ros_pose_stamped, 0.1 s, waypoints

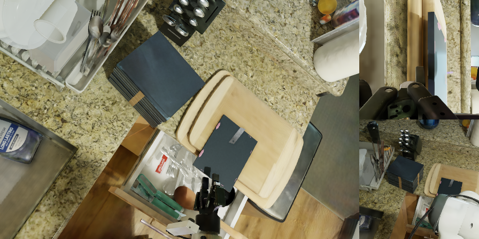R 447 -229 56, 97 -15 -20, 18 -12 98, 54. Camera 425 240 1000, 19 -35 -92, 3 -93 36
pose: {position: {x: 0.4473, y: -0.2289, z: 0.0562}, orientation: {x: 0.611, y: 0.475, z: 0.433, w: 0.462}}
gripper: {position: 0.0541}

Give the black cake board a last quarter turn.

pose: {position: {x: 0.4578, y: -0.2237, z: 0.0441}, orientation: {x: 0.617, y: 0.474, z: 0.422, w: 0.466}}
gripper: {position: 0.0540}
